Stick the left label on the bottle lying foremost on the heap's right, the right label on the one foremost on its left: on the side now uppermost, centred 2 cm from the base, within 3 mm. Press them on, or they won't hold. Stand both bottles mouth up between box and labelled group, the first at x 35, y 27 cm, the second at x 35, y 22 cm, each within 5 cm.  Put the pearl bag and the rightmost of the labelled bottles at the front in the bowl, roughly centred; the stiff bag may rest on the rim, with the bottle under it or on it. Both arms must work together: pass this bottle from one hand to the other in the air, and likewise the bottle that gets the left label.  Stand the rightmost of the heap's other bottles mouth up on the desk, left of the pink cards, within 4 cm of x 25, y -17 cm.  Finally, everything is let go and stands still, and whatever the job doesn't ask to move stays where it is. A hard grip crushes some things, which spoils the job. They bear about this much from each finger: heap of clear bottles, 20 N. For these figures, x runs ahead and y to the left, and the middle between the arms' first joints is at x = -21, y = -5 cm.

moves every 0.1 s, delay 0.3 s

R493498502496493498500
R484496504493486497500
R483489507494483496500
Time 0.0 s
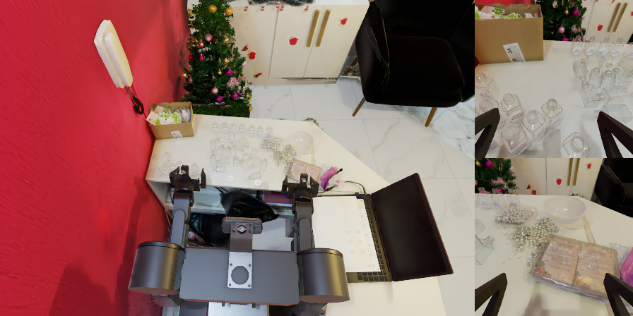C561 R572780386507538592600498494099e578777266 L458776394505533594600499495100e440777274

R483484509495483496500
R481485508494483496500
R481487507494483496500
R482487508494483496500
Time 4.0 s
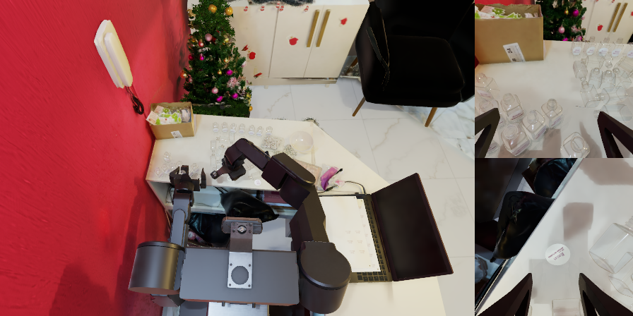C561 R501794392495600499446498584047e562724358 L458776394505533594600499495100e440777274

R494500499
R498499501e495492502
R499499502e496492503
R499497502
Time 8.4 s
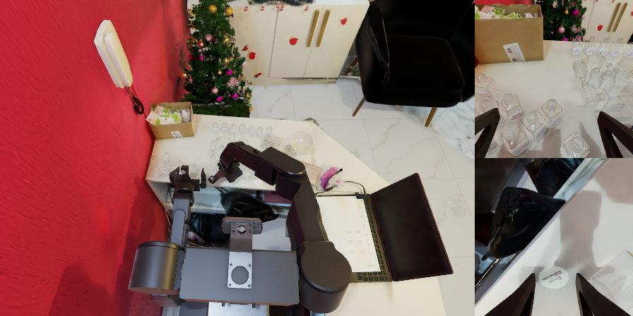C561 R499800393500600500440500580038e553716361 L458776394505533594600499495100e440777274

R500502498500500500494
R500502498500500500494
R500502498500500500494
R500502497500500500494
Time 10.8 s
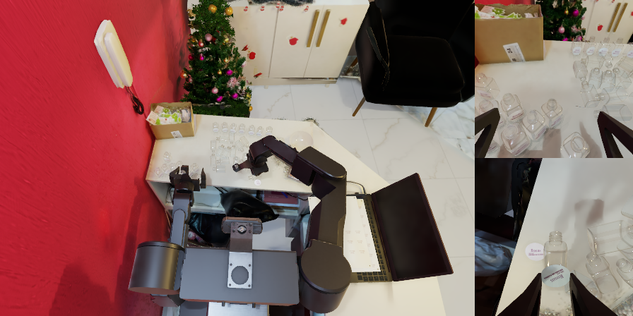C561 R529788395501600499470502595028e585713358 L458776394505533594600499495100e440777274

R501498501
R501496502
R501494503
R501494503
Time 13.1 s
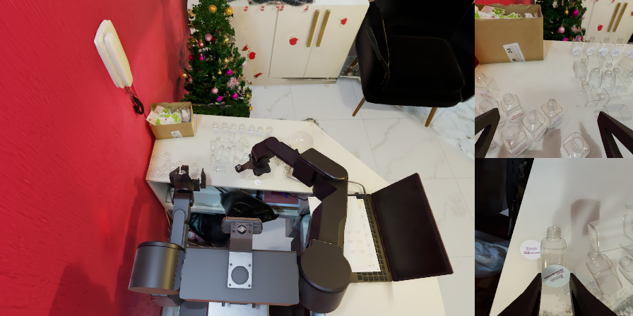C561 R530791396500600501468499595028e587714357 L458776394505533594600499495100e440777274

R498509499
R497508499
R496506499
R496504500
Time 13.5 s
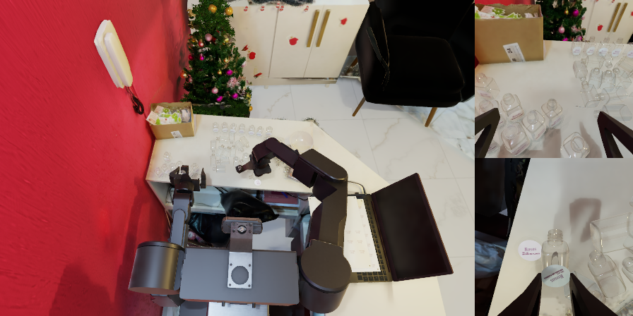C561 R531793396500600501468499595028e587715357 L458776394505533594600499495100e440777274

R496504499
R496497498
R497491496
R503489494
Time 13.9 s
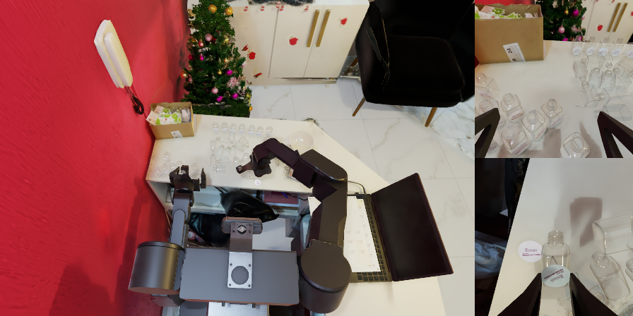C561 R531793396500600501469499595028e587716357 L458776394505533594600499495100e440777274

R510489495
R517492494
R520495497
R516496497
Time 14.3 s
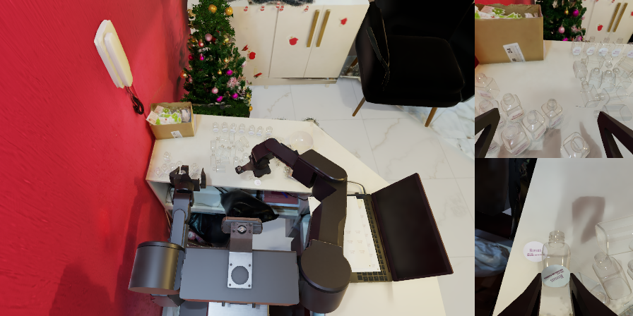C561 R531792394501600499468501595028e588715356 L458776394505533594600499495100e440777274

R508496498
R506497497
R508497498
R511497498
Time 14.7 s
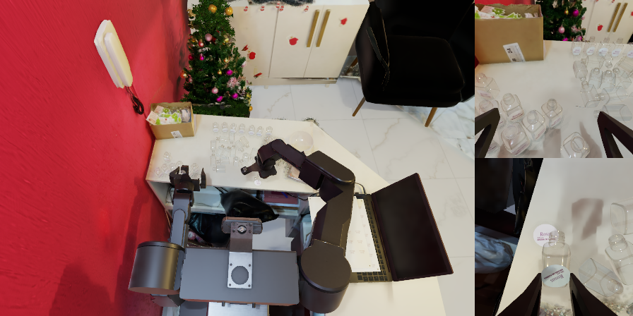C561 R537791393501600500469501595028e593715355 L458776394505533594600499495100e440777274

R512497499
R510497498
R508497498
R506497499
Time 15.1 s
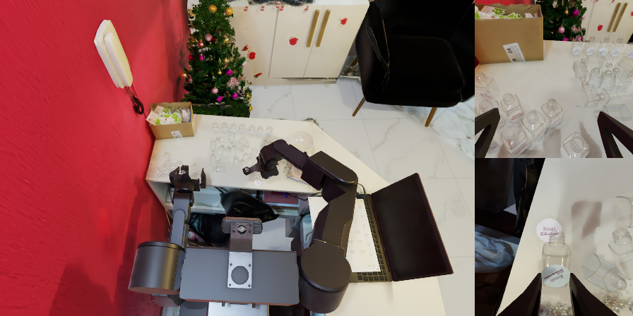C561 R539791392501600500470500595028e595714354 L458776394505533594600499495100e440777274

R504497499
R503498499
R503497499
R503497499
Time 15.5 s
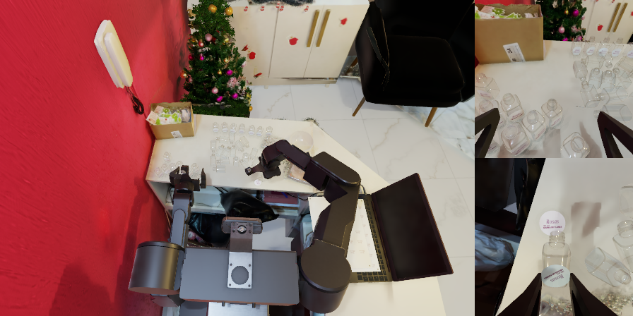C561 R541791392501600500469500595028e596714353 L458776394505533594600499495100e440777274

R503498499
R502498500
hold
hold
hold
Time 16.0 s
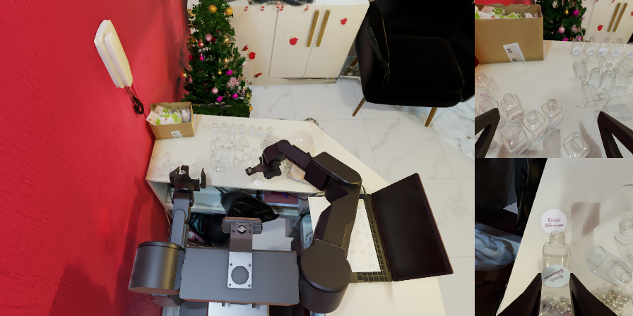C561 R542790392501600500469500595028e597714353 L458776394505533594600499495100e440777274

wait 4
R500504500
R500508500
R501508500
R500509499
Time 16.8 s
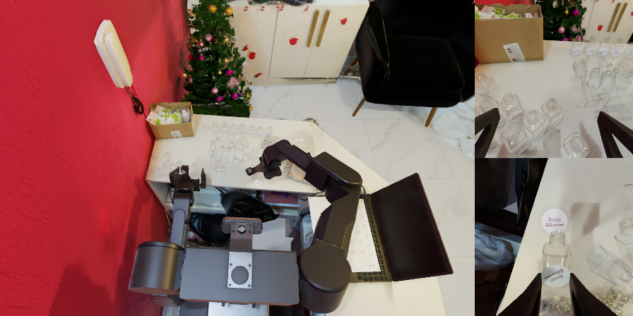C561 R541790392500600500469500595028e597714353 L458776394505533594600499495100e440777274

R499507499
R499505500
R499504500500500500517
R498504500500500500517
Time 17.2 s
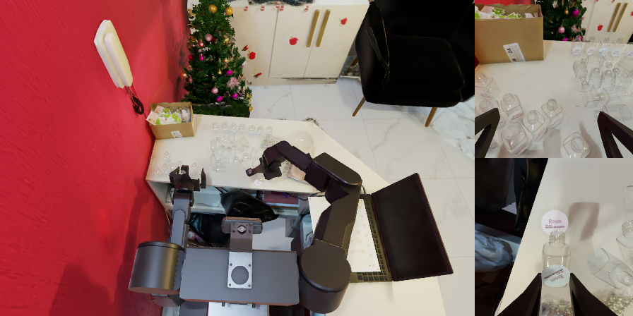C561 R541792392500600501468499595028e597715352 L458776394505533594600499495100e440777274

R499504500499500499512
R499504500
R500504500
R498502499
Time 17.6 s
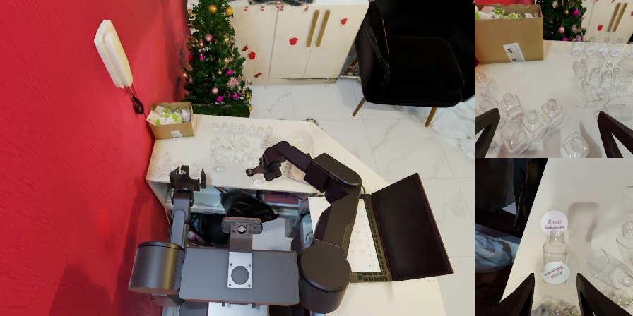C561 R541792392500600501468499595043e597715352 L458776394505533594600499495100e440777274

R497502499
R498500500498501507500
R499498501496502514500
R507498503495503515500
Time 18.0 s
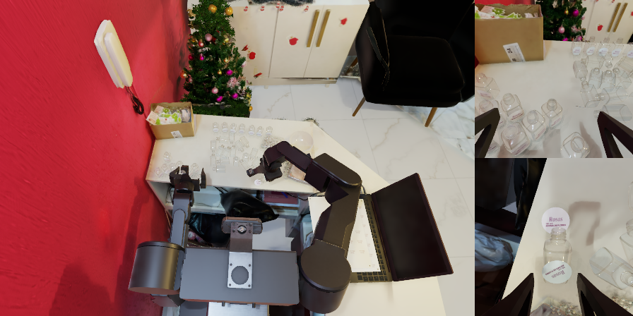C561 R542793392500600501469500595043e597715352 L458776394505533594600499495100e440777274

R516498505495505514500
R520499506495506513500
R517499505495505514500
R514499505494505514500
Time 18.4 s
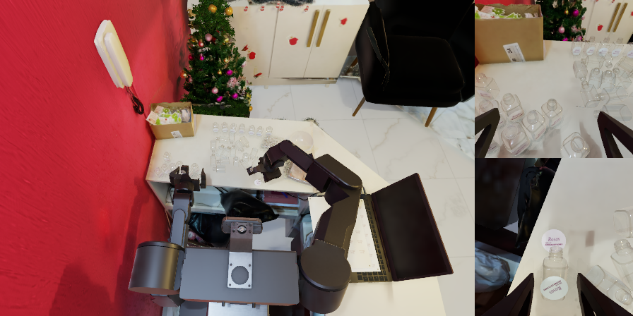C561 R538792391477597494468499595043e599717351 L458776394505533594600499495100e440777274

R514498505494505514500
R515506505497505507500
R515514504500504501500
R511516500e501498501
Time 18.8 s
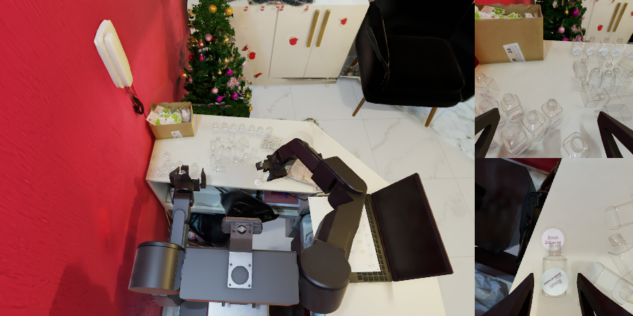C561 R539791392456589487471499596043e602719348 L458776394505533594600499495100e440777274

R507512500e499495503
R509509499
R508502505
R507499505501501498495
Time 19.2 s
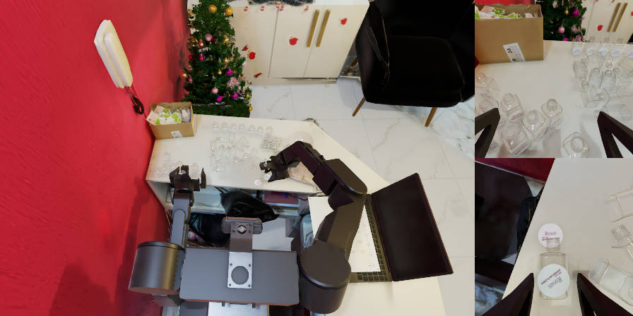C561 R541798390454588487473500596043e603720347 L458776394505533594600499495100e440777274

R506499504501500498495
R505498504500500499494
R505497504501500499494
R504497505501501499494
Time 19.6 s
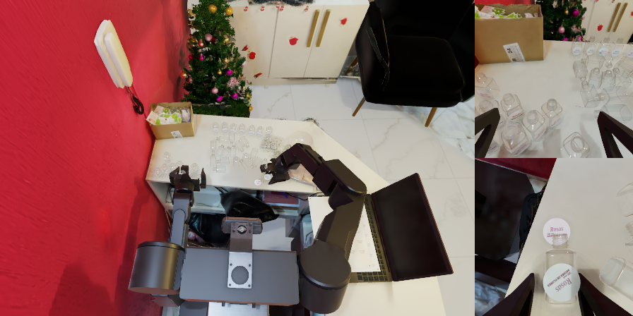C561 R542799391454588487474500597039e602720348 L458776394505533594600499495100e440777274

R503497504501500499494
R502497503501500500494
R502498502501500500494
R503500500
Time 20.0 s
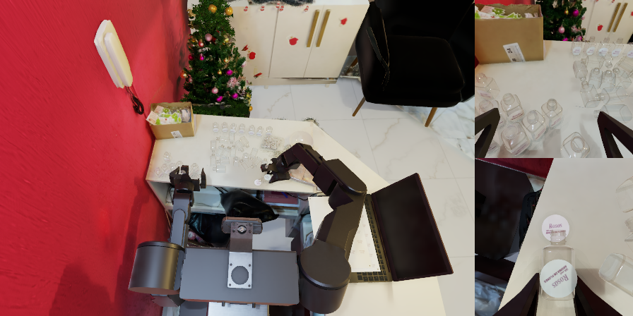C561 R543798392454588488474500597031e602719348 L458776394505533594600499495100e440777274

hold
hold
R500485499500500500495
R500470500500500500507
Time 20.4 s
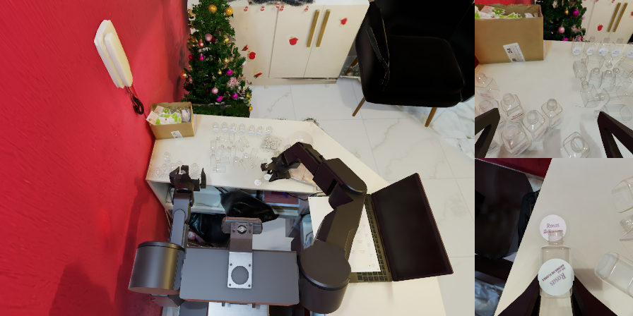C561 R543798392454588488474500597027e603718348 L458776394505533594600499495100e440777274

R500462501
R492459504499497507500
R485461501497494511500
R487476504498496507500e494482509
R483484504498495508500e486485512
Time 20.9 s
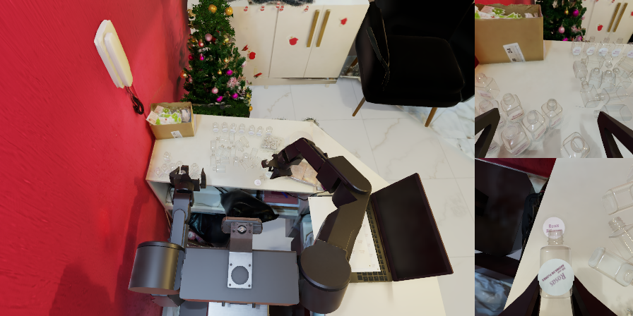C561 R543787391453587485473502596027e604714348 L458776394505533594600499495100e440777274

R478488501495491510500
R472488501493491513500
R469486503493492514500
R475486503494492511500e467479518 L512491499502506499500
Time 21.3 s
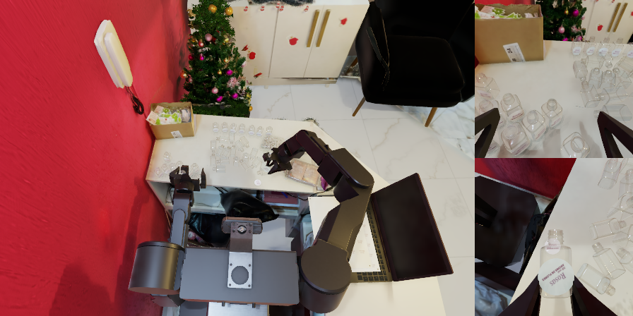C561 R538778392443579476463501593027e601708352 L458776394505533594600499495100e440777274

R478487503495492510500e466477517 L525481497505513498500
R487493503497494505500 L522479497506511498500
R485494502496495506500 L522477496506512499500
R482492502495493509500 L529478496506515498500
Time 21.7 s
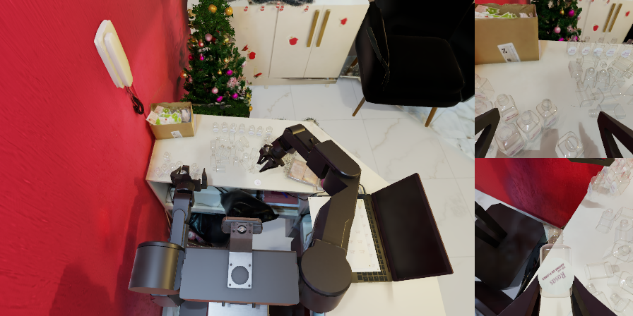C561 R528772392432563462451501587027e591704358 L463775393514531594599497487100e439777274

R483494503497495506500 L523482497506512499500
R489497503 L524486497506512498495
R498500502 L532487497507516497495
R500501502e495495502 L537492497508518498494
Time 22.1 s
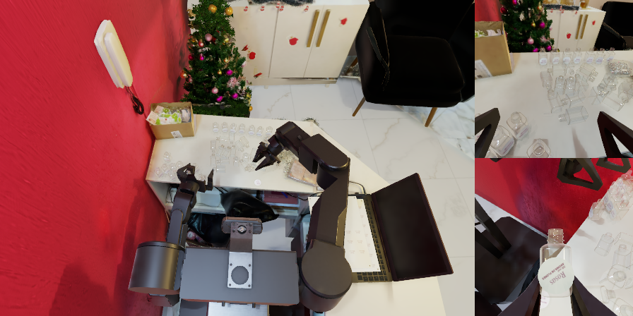C561 R522769392430553452444501583027e583701361 L471768391530524592595495470100e435776275

R500501502e495495502 L535496499507518498494
R501500503 L534505498505518498494
R498498503 L534505499506518498494
R496498501 L531505499505517498494
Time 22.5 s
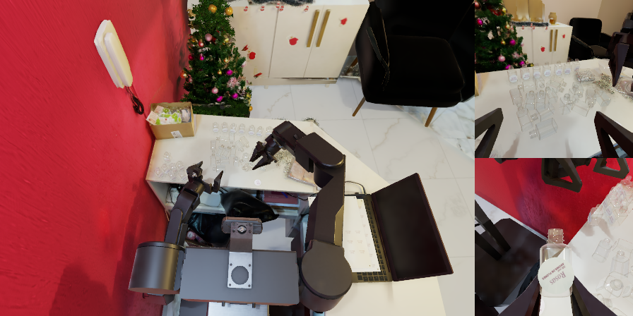C561 R521770392429552452445501583027e580699362 L485763388553512584585495448090e432775278

R496498500 L526505501504514499494
R497499500 L520504501503511499494
L512504501501506500494
L509504501501505500494
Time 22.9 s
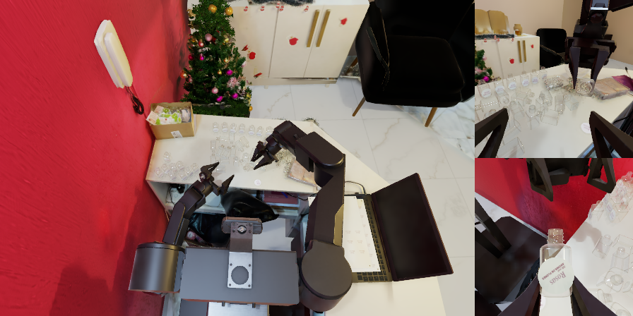C561 R522770392430554453444501583027e579699362 L498763386571502570570498429080e429774284

L510502500502506500494
L511503502501506500494
L509502502501505500494
L508502501501504500494
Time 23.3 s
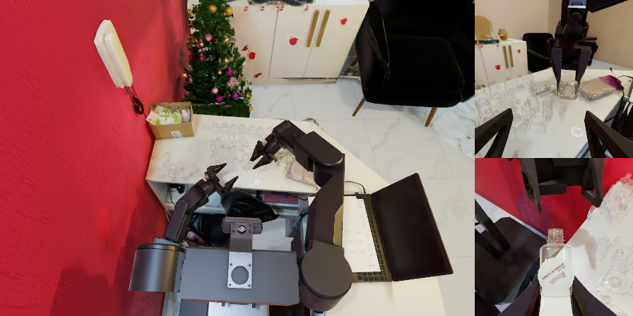C561 R521769393430553453445500583027e579699363 L503764385577499564564499423070e428774288

L508502501501504500494
Re496495501 L508502501501504500494
Re496495501 L507502502501504501494
R503502500 L504502502501503501495
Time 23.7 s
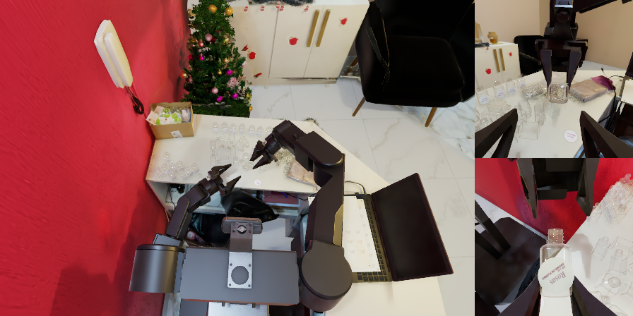C561 R521769393430553453445500583027e579698363 L506764385581497559559499419061e428773291

L501501502
L500502502
L500502502
L500502502
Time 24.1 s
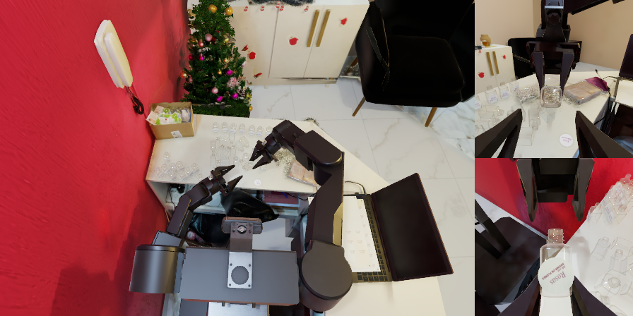C561 R521769393430553453444500583027e578697363 L508763384583495556556500417053e428773293

L500502502
hold
hold
hold
hold
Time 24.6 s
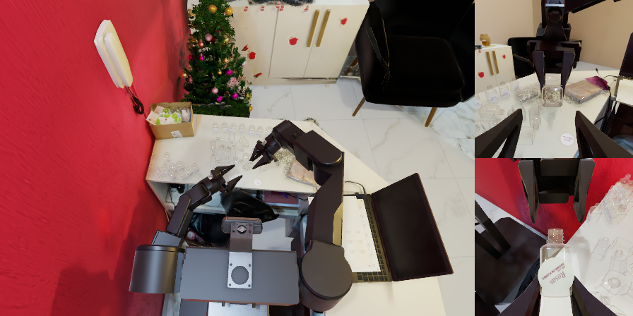C561 R521769393430553453444500583027e578697363 L508764385583496556556500417053e428773294

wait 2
L508500506
L516500511
L521498515
L525497515
L520499511
L514500508
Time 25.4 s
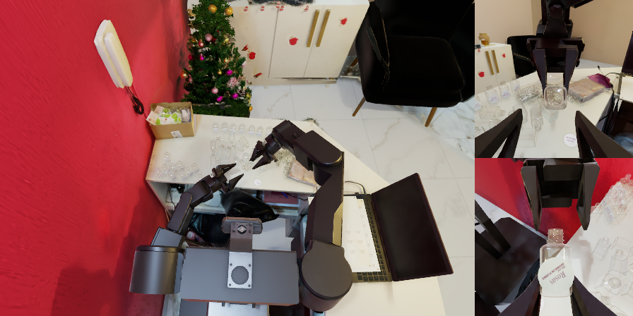C561 R521769393430553453445500583027e578697363 L511764388583497555555502417053e430773297

L509500505
L507499503
L505497502500500498495
L504498500500500498495
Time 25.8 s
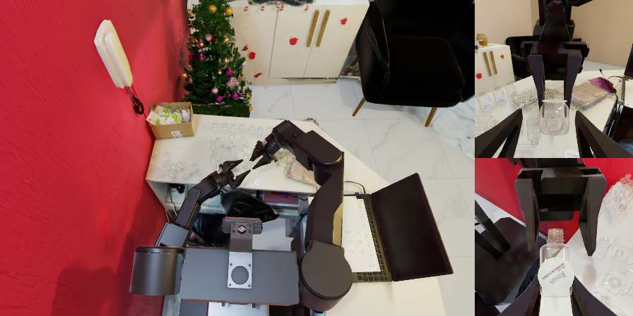C561 R521769393430553453445500583027e578697363 L517764392583497555555501417053e434773302

L504498500500500499494
L504498500500500499494
L504497500500500499494
L503498500500500499494
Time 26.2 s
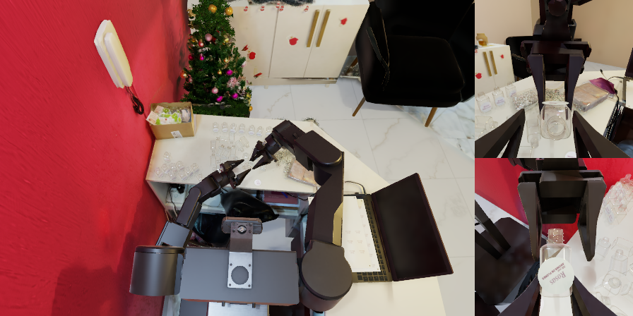C561 R521769393430553453445500583027e578697363 L517764392583497555555501417047e435773302

L501499500500500499494
L500500500500500500494
L500499500500500500494
L499499500500500500494
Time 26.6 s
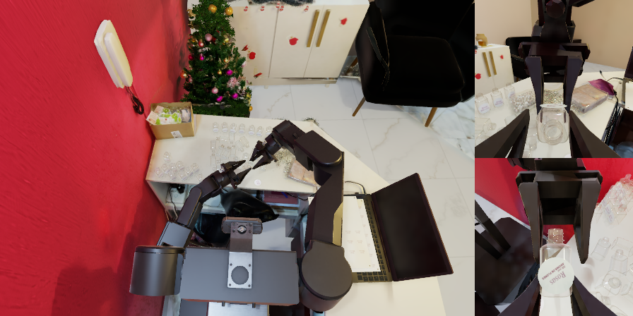C561 R521769393430553453445500583027e578697363 L518764392583496555555501417036e435773302

L499499501500499499494
L499499501500499500495
hold
hold
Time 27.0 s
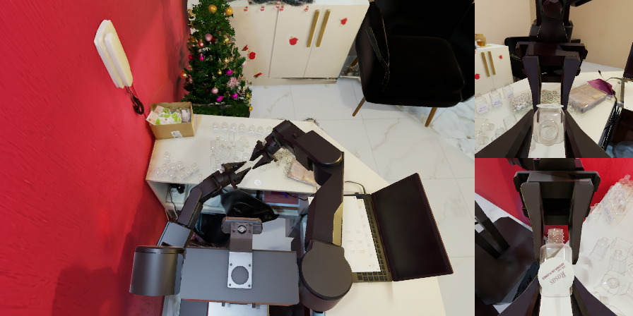C561 R521769393429553453444499583027e578697363 L519764391584496555555501416028e436773302

hold
R500500500500500500519 L499500500500500500495
R500500500500500500519 L499500500500500500507
R500500500500500500513
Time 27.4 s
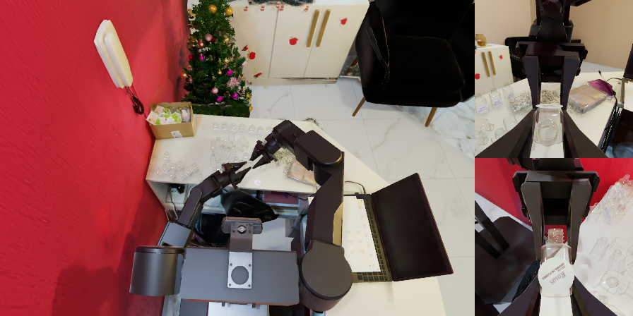C561 R521769393430553453444499583027e578697363 L519764392584496555555500416027e436773302

hold
hold
hold
hold
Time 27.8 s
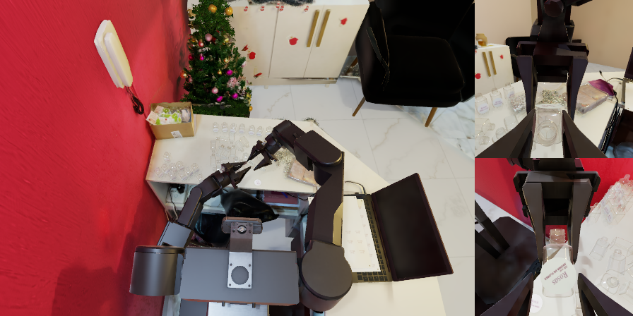C561 R521769393430553453444499583045e578697363 L519764392583497555555500417026e435773302

R510492508 L486501496498498501500
R521484515500502499500 L473501491496497501500
R530482525503504496500 L464499486497496501500
R523485521503503498500 L472504490498496502500
R518496514502511495500 L476503500493493503500
R512503507501517492500 L474500509488489505500
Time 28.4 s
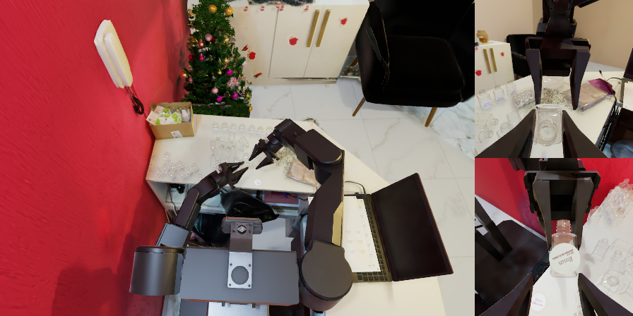C561 R524764395429551452444501583045e579695363 L511764390582500558558498418026e433773300

R508498503500519497500 L469496511488487505500
R503500499500518497500 L469496510488487505500
R500502496500518497500e538508485 L470498510488487505500
R503503496500517495500e532498487 L471496511489487504500
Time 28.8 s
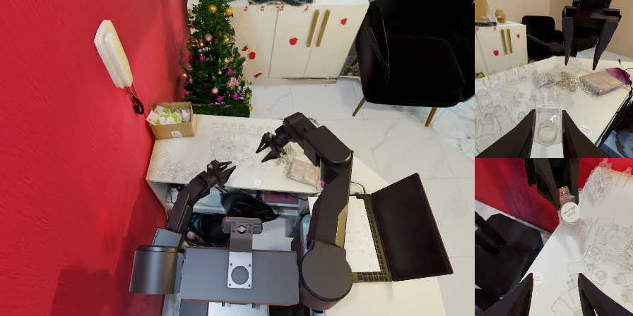C561 R530764401427561470464503593045e587694361 L500766395572516568569492428026e429773296

R512509493500515490500 L472494513489487504500
R505502495501516494500 L472493514489487504500
R503503491500515493500 L471488518490487505500
R500501490500515494500 L471488518490488505500
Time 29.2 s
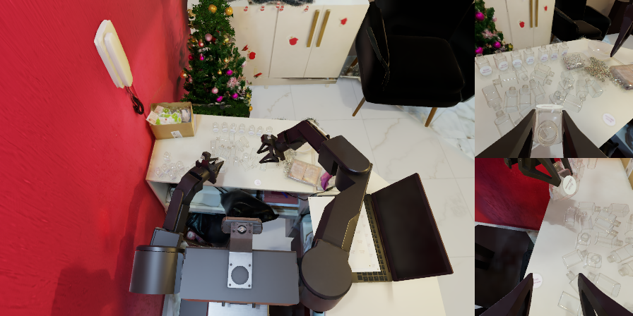C561 R530765402425566491493506600045e600697355 L486769399555538574583487446026e430773296

R500500490500514494500 L471489518490488505500
R500499490500515494500 L470492518489487505500
R499500491500515494500 L471494518489487505500
R498500489500515495500 L471496518488487505500
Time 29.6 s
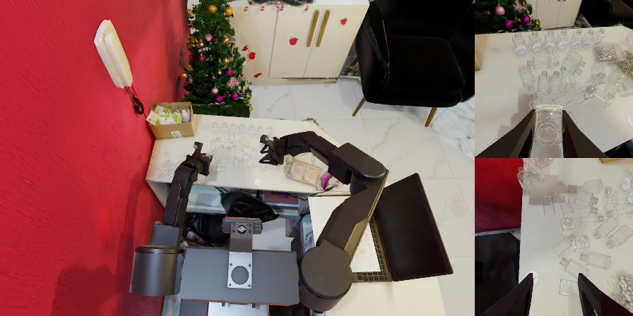C561 R531768402433574510520505598045e609696350 L474768406537556574593487464026e431772303

R498503489500515495500e511510491 L470500518487487505500
R498503488499515496500e509512492 L470501519487486506500
R497506489498516499500 L468504519486487506500
R497505491498516499500 L470506519486488505500
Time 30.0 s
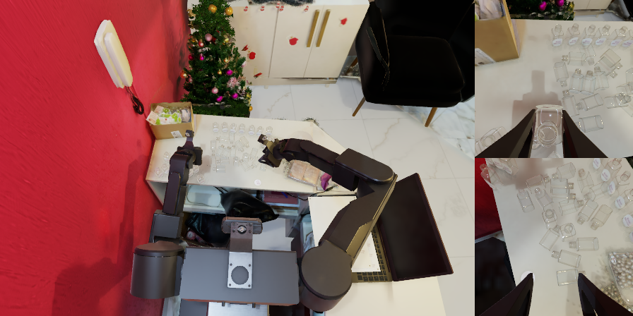C561 R533768403447580527545500589045e613696347 L461766412517571568598491485026e432768313

R497502494499510500500 L478506513491492503500
R495502492499507501500 L483515511495496501500e488490509
R497503496499510501500 L477525510496496502500e484491504
R495505494499510501500 L469531512494496504500
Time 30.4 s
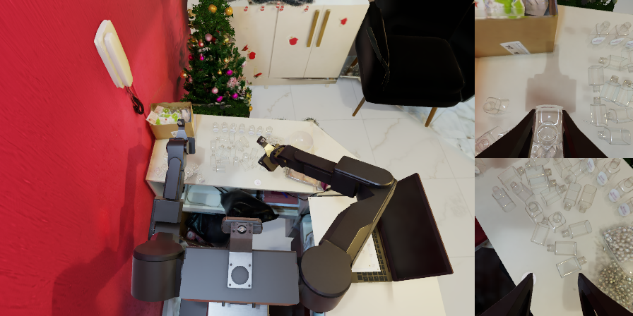C561 R533771402457582537564499577045e614700345 L451766419501582558600497502026e431763322

R494503493499506501500 L481521509495498502500
R491503493499505502500 L486522508497499501500
R491502496499509502500 L483526510
R490505494498510501500 L477533509
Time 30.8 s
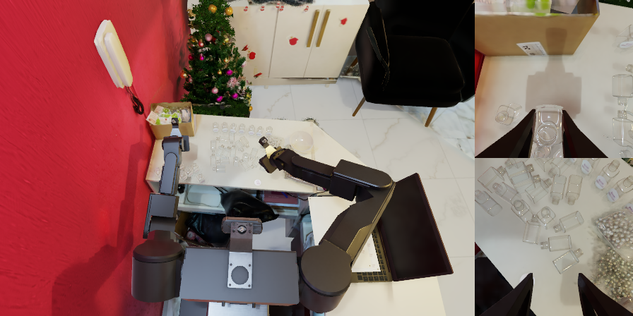C561 R536773401464583543575499566045e614703345 L443775423497584554600499507026e428761324

R487503492499505501500 L480526506497499501500
R487504493499508502500e491518501 L488512503
R492506496499515501500e489523501 L495501502
R489510494498516502500 L497498502
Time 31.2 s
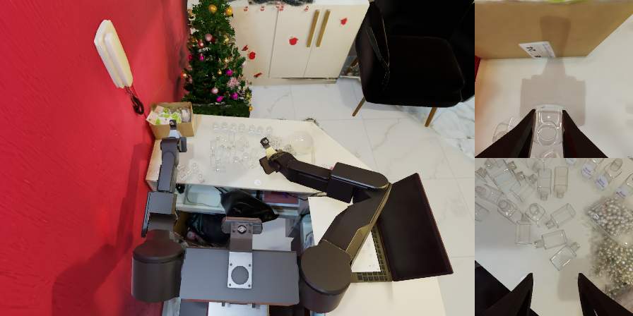C561 R536776401470583547584499555045e612707345 L438785427496585553600501506026e426760325

R486508493498515502500 L497498501
R488506496499517502500 L497498501
R490507496499517501500 L497498502
R489510494498517501496 L497498501
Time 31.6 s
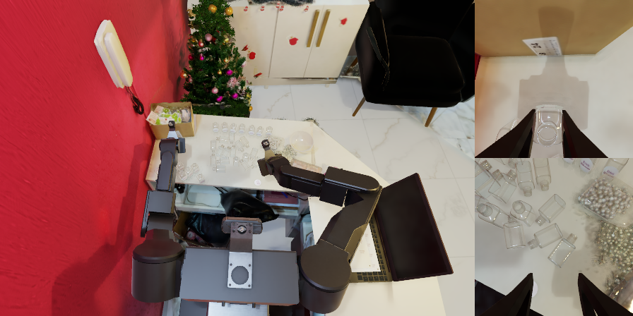C561 R537779401484584551595499530045e607714346 L437786427496585553600501506026e426759325

R491510496498518501500 L497499501
R491506498499510502500 L498501500
R495507500499509501500
R502507502499514500500
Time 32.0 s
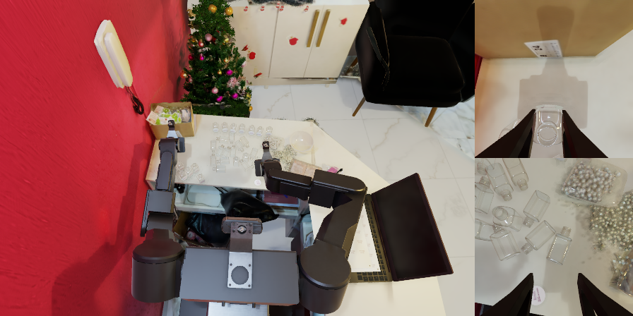C561 R536782399498585553600499504042e600721348 L437785427496585553600500507026e426759325

R497509501498513501500
R493510499498512501500
R498509501498514500500
R498509501498514500500 Le495497500
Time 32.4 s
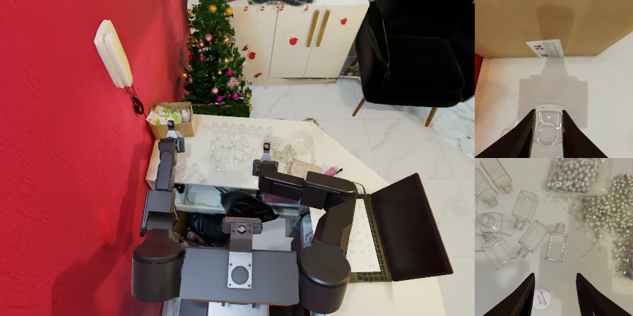C561 R535785399505586552599500490042e595726349 L436785427496585553600500507026e426759325

R496505501499508501500e488514497 Le495497500
R497503500e495509496
R500503501 L504501500
L505502500
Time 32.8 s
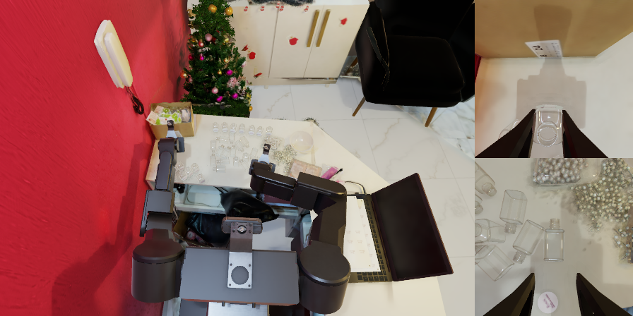C561 R535787399514587548597499474042e589731349 L435785427497585553600500507026e425759325

L504501500
L502501500
hold
R498501499
